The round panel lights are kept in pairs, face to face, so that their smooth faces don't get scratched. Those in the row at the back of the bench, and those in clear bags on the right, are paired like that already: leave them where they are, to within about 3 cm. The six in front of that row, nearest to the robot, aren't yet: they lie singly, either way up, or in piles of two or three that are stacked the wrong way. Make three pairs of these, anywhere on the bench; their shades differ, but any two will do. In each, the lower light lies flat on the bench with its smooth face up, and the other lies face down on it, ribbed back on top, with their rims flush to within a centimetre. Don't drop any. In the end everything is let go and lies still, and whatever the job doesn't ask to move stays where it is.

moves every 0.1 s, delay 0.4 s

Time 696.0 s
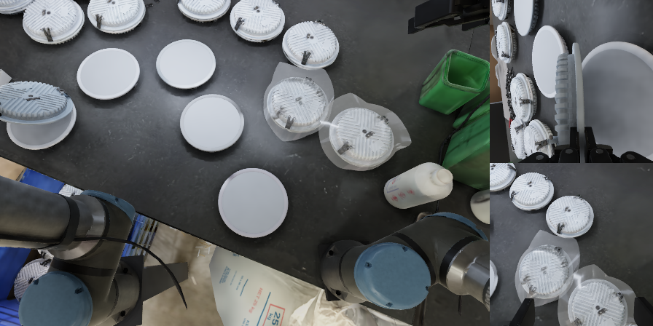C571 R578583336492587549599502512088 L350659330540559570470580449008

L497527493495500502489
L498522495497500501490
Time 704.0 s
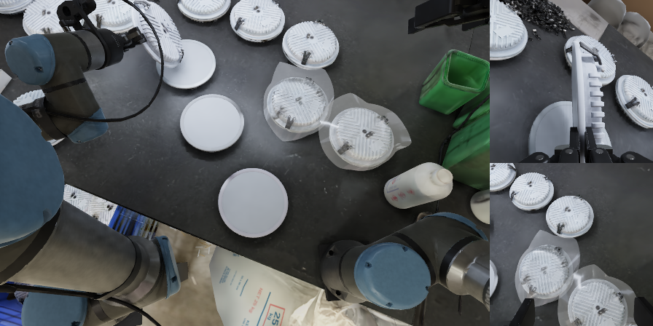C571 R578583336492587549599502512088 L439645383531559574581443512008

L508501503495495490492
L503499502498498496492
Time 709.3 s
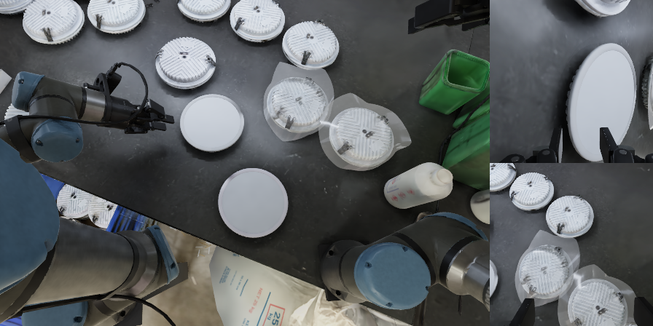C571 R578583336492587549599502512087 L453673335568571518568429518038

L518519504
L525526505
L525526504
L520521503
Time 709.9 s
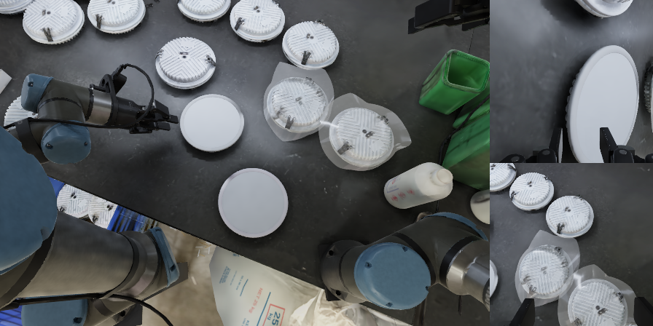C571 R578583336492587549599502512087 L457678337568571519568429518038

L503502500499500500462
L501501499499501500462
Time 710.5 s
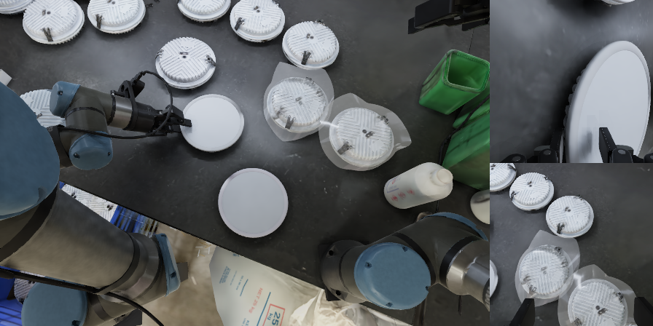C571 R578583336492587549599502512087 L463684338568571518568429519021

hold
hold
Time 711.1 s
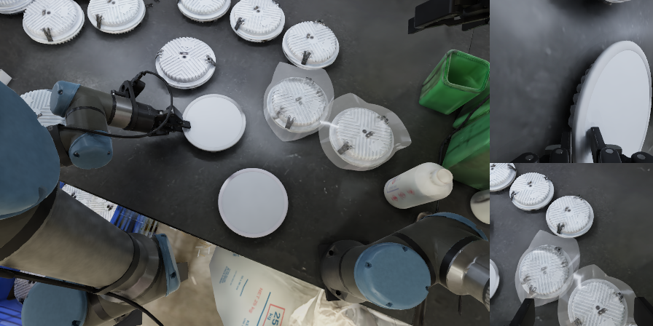C571 R578583336492587549599502512087 L463684338568571518568429518021

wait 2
L501495500
L502489501501500499490
L506474502501500496490
L510462504502500494490
L516454506502500493481
L521454507503500494484
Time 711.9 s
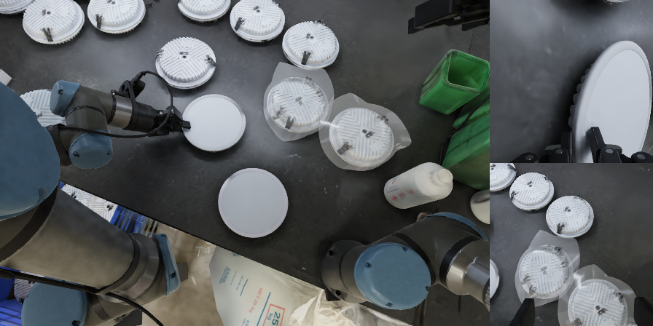C571 R578583336492587549599502512087 L463683338568571518568429519021

L522457506502500495487
L520459506502500496489
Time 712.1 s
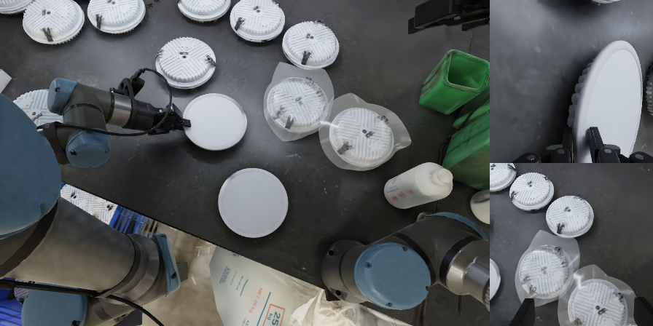C571 R578583336492587549599502512087 L465677338571568518566427518016

L514465500496497496490
L511469495490494496492
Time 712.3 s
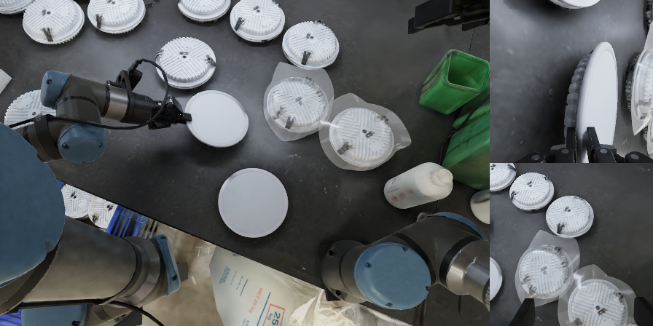C571 R578583336492587549599502512087 L468669340574565519563424517011

L512475482475487494492
L516478473463482492492
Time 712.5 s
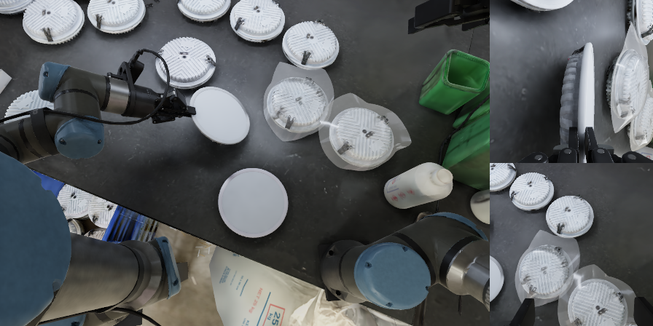C571 R578583336492587549599502512087 L472661340575563520561422516008

L520481465452477492492
L521481463449476494492
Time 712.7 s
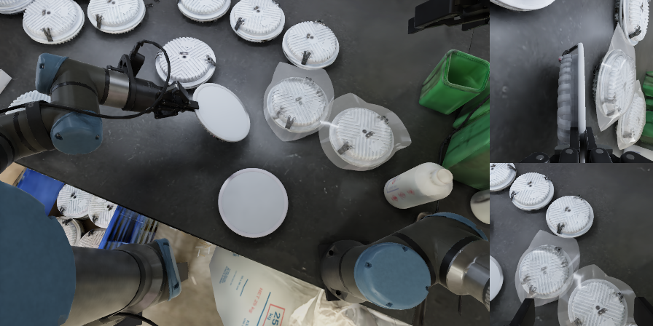C571 R578583336492587549599502512087 L474656340576562519558422522008

L521482463448476497492
L521482462448476499492
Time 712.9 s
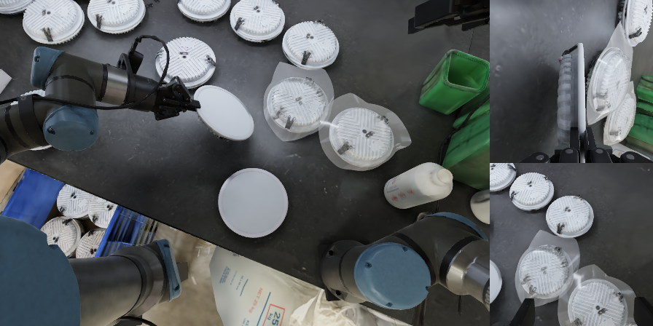C571 R578583336492587549599502512087 L477652335577562513551426544008

L521485462448476502492
L522488462447476505492
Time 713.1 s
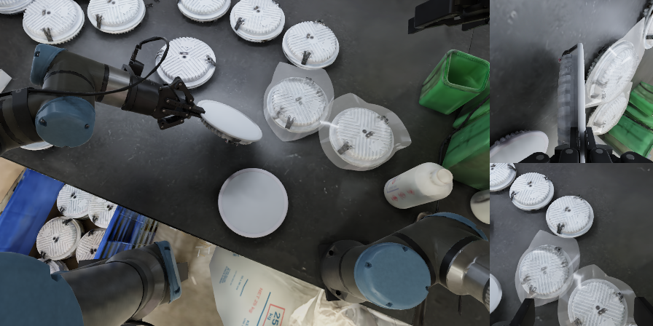C571 R578583336492587549599502512087 L480649328579561505539444573008

L521495462448476508492
L521500462448477510492
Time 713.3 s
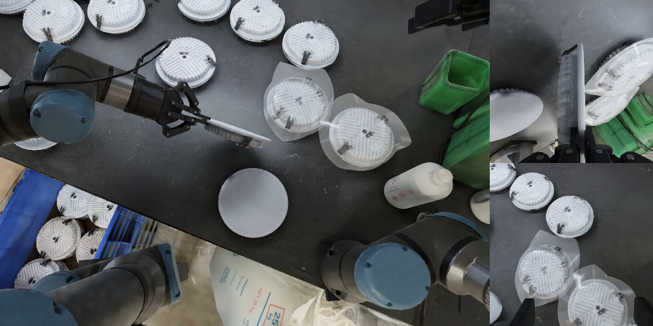C571 R578583336492587549599502512087 L484646321579561496526471592008

L521506462449477514492
L521508462449477516492
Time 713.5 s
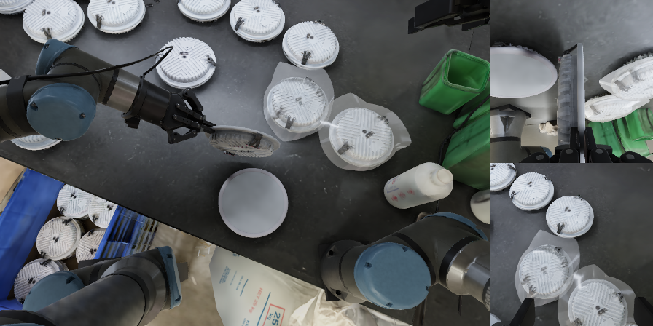C571 R578583336492587549599502512087 L488644314579560488512504599008

L521509463452477519492
L520510463454478519492
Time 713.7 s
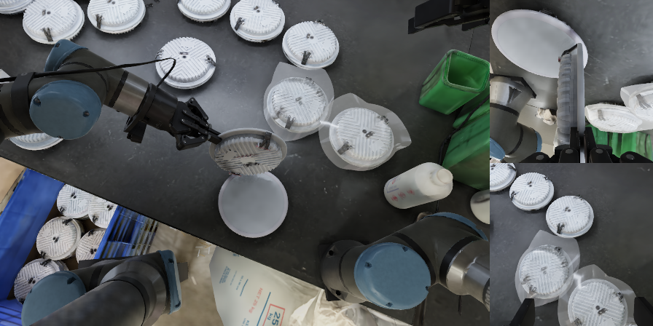C571 R578583336492587549599502512087 L492643307578560480496536593008

L515508472465484515492
L510505481476489511492
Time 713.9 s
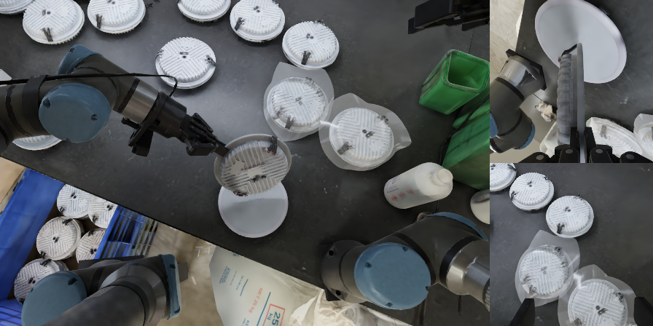C571 R578583336492587549599502512087 L496645300575559471479563575008

L504502492490496505492
L503501497496498502492
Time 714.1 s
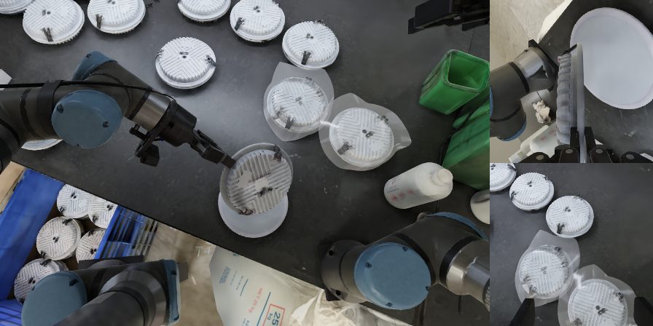C571 R578583336492587549599502512087 L498646295573559466466575556008

hold
hold
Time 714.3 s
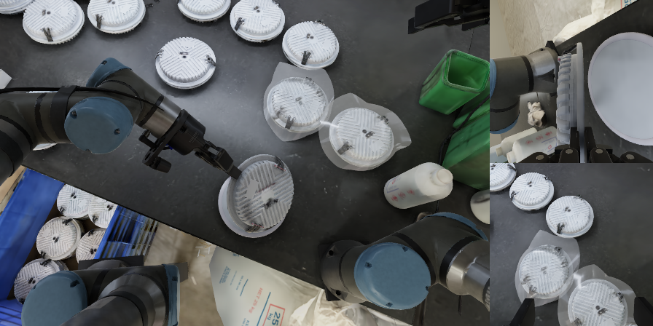C571 R578583336492587549599502512087 L501648290571557460452582532008

hold
hold
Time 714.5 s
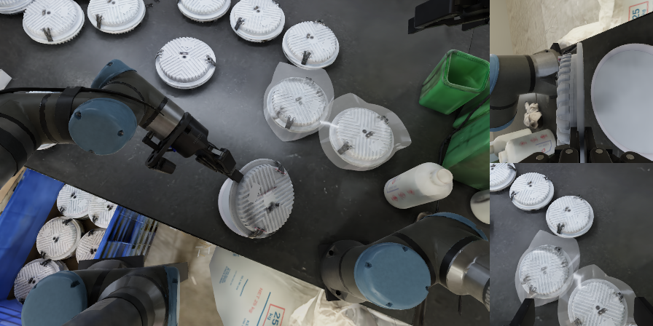C571 R578583336492587549599502512087 L502648289570558459450582528008

L500504500
L500508500
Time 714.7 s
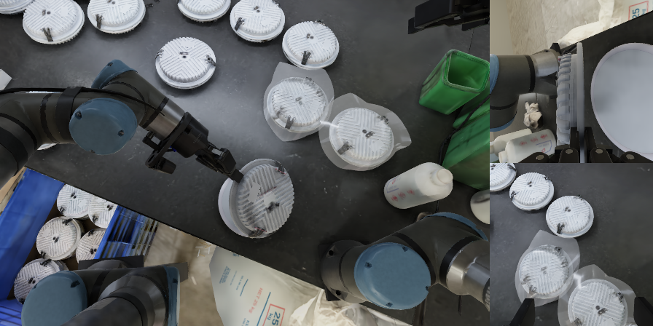C571 R578583336492587549599502512087 L502648289571557459450582528008

L498520500
L497528501501500501492
L491536504502500504492
L486537508503500506492
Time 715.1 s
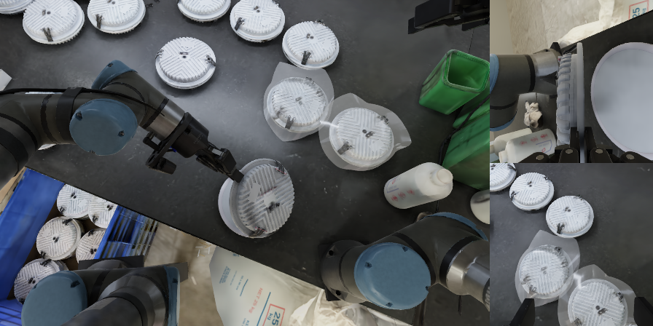C571 R578583336492587549599502512087 L502649289571557459450582528008

L483538510504500507492
L483538509504500507492
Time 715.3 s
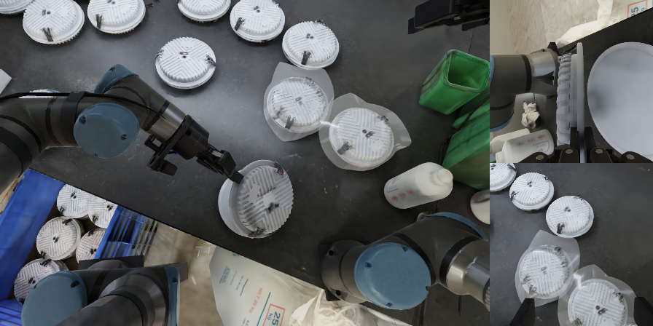C571 R578583336492587549599502512087 L502654289571557459450582529008

L486536507504500507490
L489534506503500507490
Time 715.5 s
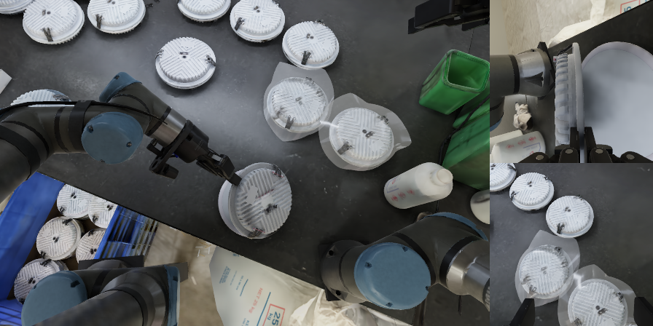C571 R578583336492587549599502512087 L500659290569560460448580530008

L493527504503500505490
L496521502502500503490
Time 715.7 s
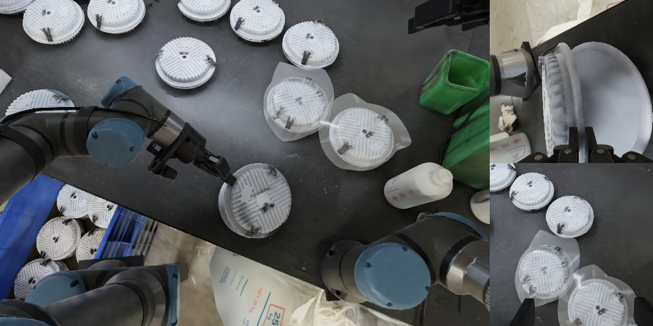C571 R578583336492587549599502512087 L497666292567564461445577532010

L498513500
L498509500
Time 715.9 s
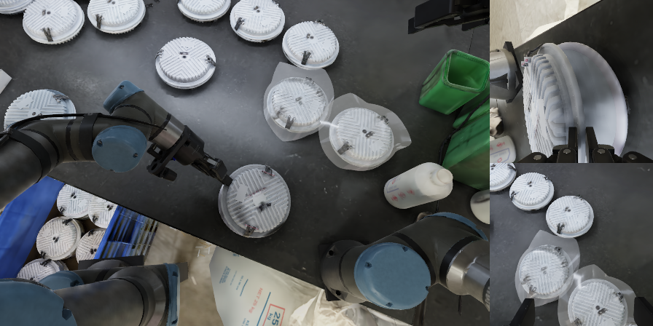C571 R578583336492587549599502512087 L494673293563568464441573534011

L499504500
L499502500
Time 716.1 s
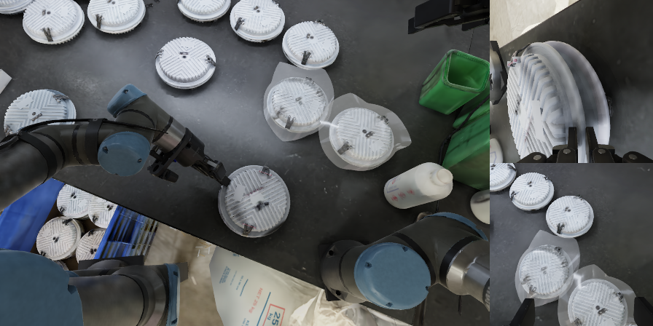C571 R578583336492587549599502512087 L494677294562570465439571535011

hold
hold
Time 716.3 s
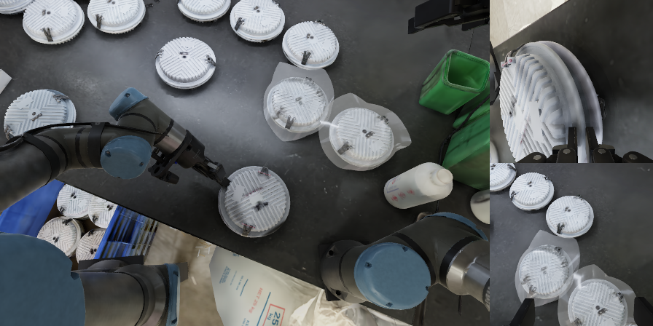C571 R578583336492587549599502512087 L493679294562570465439571535011

L499500501
hold
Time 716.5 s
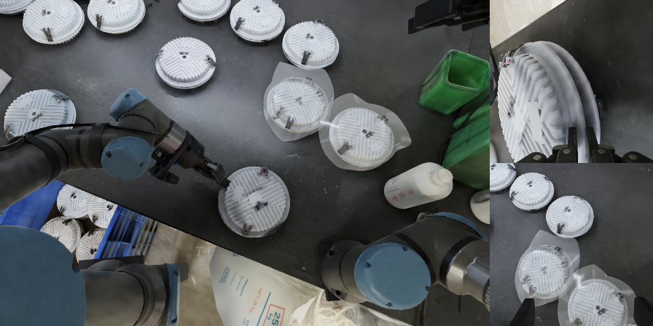C571 R578583336492587549599502512087 L493680294562570465439571535011

L497499502500500500514
L495498503500500500513
L490492506500500500513
L487486508500500500509
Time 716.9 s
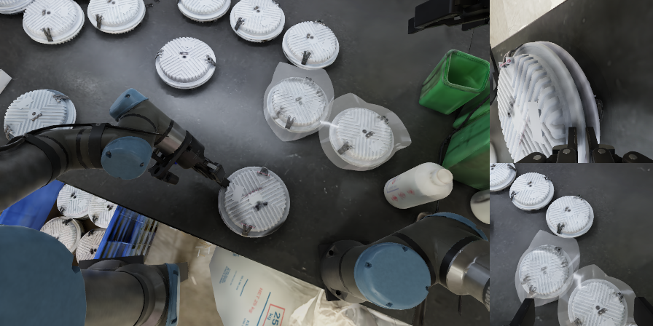C571 R578583336492587549599502512087 L493680294561571465439571535011

L483470511
L481457512
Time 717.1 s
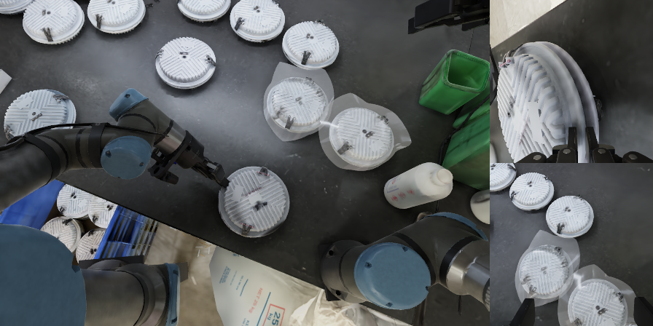C571 R578583336492587549599502512087 L492680294561570465439571535014

L477446515500500500507
L474445516500500500507
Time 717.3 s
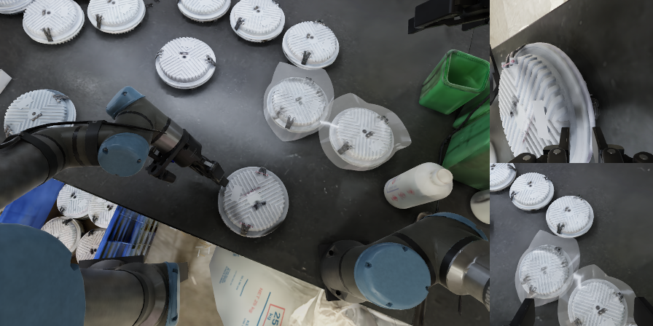C571 R578583336492587549599502512087 L490677295561570464439571535024

L478457513500500500516
L484469509501500500509
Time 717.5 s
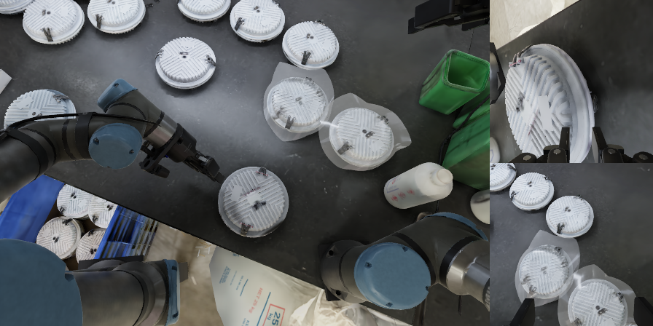C571 R578583336492587549599502512087 L487670297561570464439571535024

L493486504500500500508
L497494502
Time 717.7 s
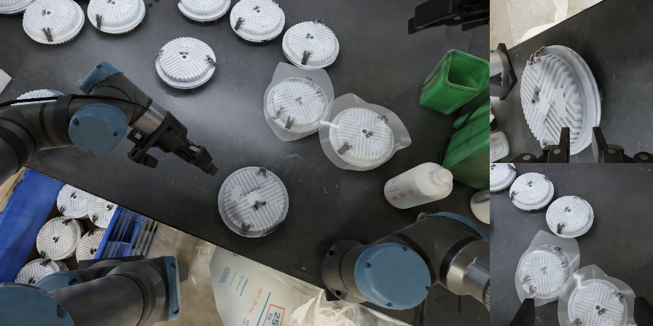C571 R578583336492587549599502512087 L482661300561570464439571535031

hold
hold
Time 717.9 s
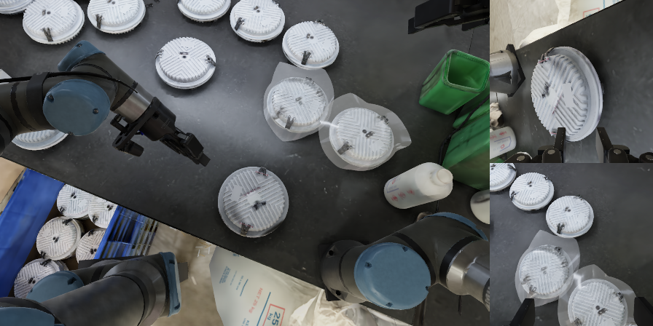C571 R578583336492587549599502512087 L479655302561570464439571535040

hold
hold
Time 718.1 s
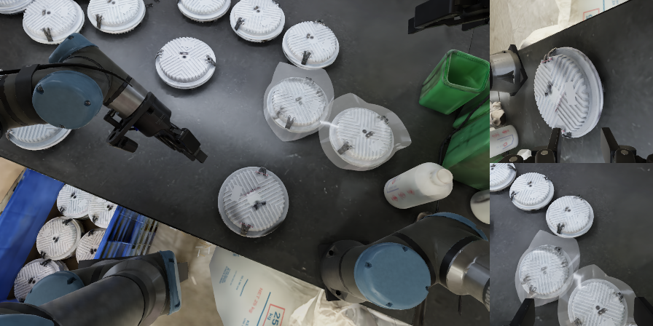C571 R578583336492587549599502512087 L478653302561570464439571535040

hold
hold
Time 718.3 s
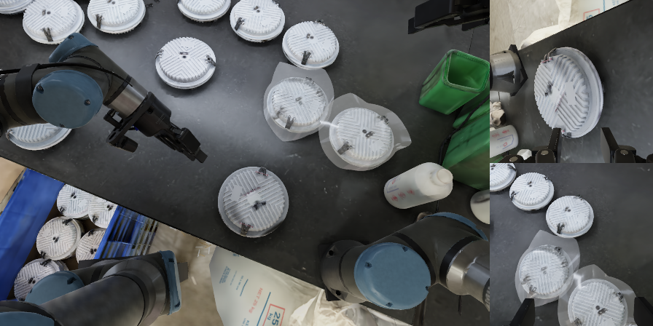C571 R578583336492587549599502512087 L478653302561570464439571535040

hold
hold
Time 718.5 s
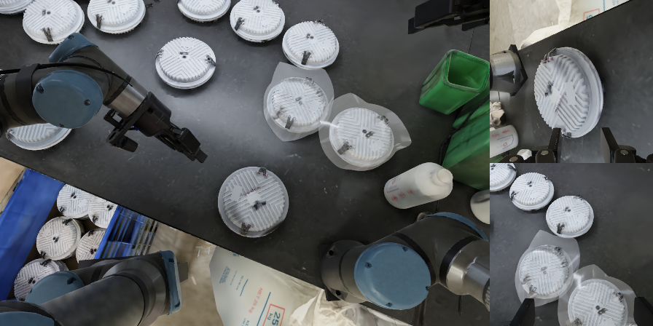C571 R578583336492587549599502512087 L478653302561570464439571535040

hold
hold
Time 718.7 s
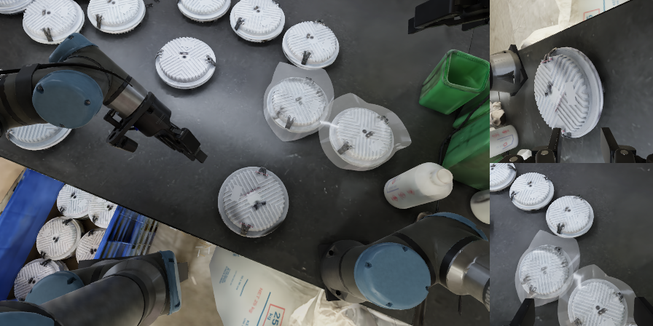C571 R578583336492587549599502512087 L478653302561570464439571535040

hold
hold
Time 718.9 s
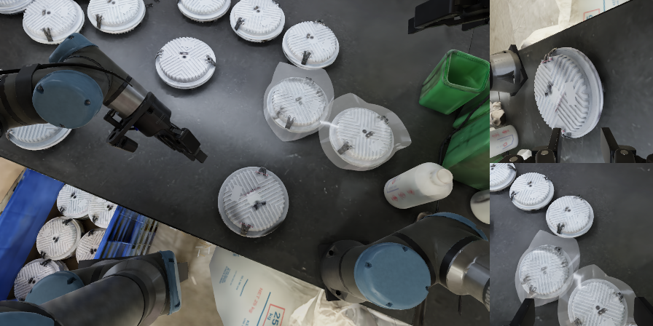C571 R578583336492587549599502512087 L478653302561570464439571535040

hold
hold
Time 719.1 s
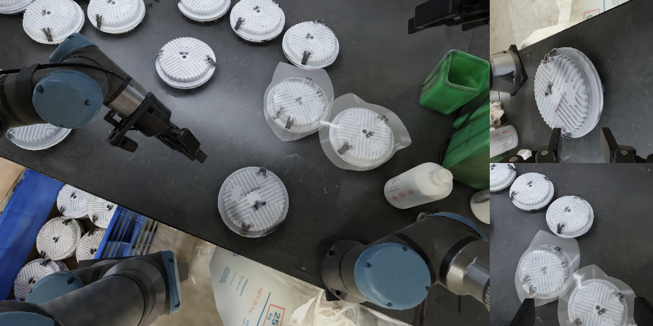C571 R578583336492587549599502512087 L478653302561570464439571535040

done
